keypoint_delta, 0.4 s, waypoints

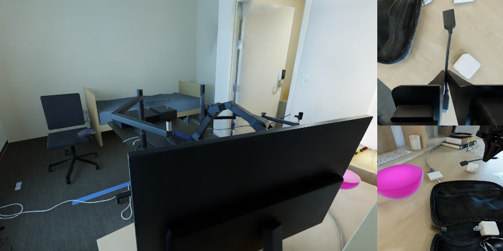R 415 527 833, 30 95 -6, -21 0 -98, 3. Camera 603, 0 33 94, 100 0 0

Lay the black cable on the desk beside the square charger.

R440507427498501482494501493
